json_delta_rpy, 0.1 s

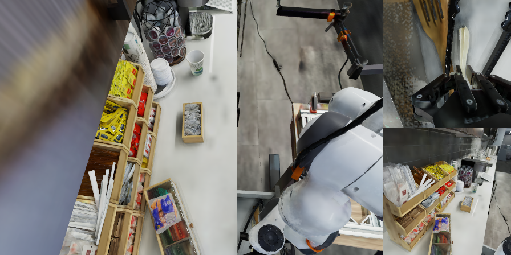R 263 316 -128, 0 0 -100, 100 -5 0, 17. Camera 393 352 932, 17 -44 -88, -98 -14 -12

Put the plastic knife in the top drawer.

{"arm": {"position": {"x": -0.2, "y": -0.4, "z": 2.1}, "grip": 0.25}}
